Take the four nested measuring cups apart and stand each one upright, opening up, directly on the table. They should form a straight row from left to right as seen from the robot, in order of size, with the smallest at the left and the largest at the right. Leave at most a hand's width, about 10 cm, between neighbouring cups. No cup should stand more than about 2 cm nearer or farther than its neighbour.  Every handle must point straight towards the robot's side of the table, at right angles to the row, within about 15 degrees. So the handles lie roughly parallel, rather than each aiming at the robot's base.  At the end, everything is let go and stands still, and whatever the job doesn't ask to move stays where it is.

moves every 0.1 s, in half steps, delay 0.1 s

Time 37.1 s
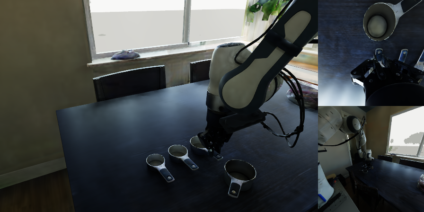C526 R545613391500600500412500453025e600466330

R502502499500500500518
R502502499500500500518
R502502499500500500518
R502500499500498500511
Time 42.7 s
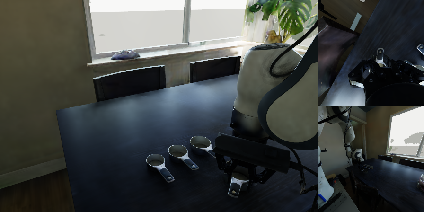C526 R551607351501600499412501547043e594447308

R489522509
R489518509
R489514509
R489514509
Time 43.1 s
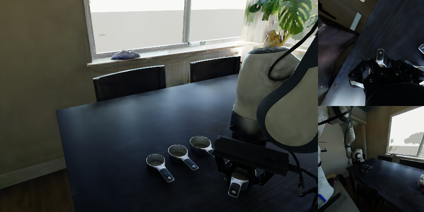C526 R550608352501600499412501547043e593448309

R490514508
R493512505
R496508502
hold
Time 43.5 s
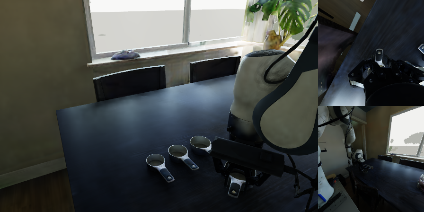C526 R549610352500600500412501547043e593449309

hold
R500496500
R502494499
R502496499
R502496499
R502496499
R502496499
R502496499
R502496499
R502496499
R502496499
R502496499
R501496497
R503496497
R503498497
